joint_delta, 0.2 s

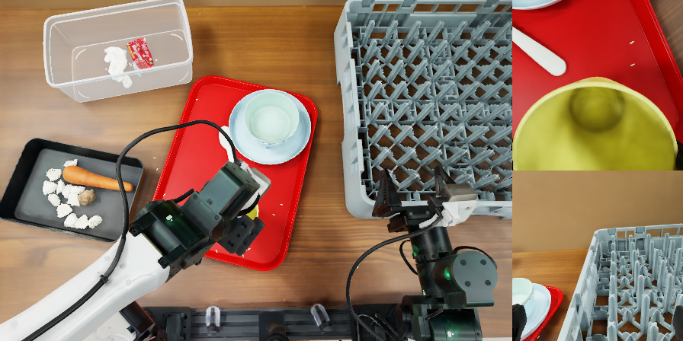R joints -2 0 0 -2 -5 5, 244 -239 193, 100 8 -5, 8 -99 -11, 94. L joints -43 70 44 -41 -1 -4, 197 61 117, 30 -26 -92, -64 -77 1, 76. Camera 61 27 789, 31 0 -95, -1 -100 0

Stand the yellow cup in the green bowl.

R500500500500500500501 L500488505495501500490
